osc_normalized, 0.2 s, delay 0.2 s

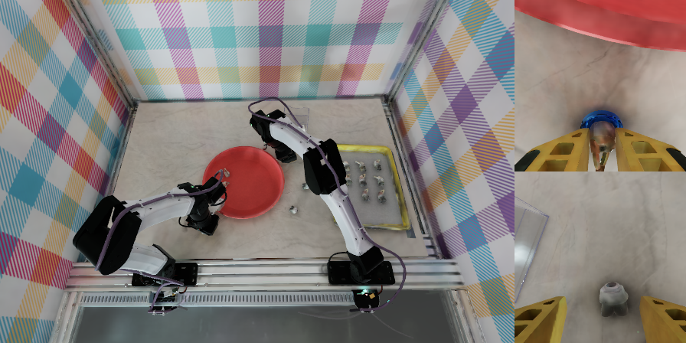R 452 -115 43, 25 -46 -85, -96 -21 -17, 51. L 151 189 19, -1 1 -100, -42 -91 0, 17. Camera -168 -3 946, 50 2 -86, -1 -100 -2

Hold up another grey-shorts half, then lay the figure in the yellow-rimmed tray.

[0.001, 0.001, 0.005, -0.002, 0.004, 0.002, -0.11, 0.000, 0.000, 0.000, 0.000, 0.000, 0.000, 1.00]
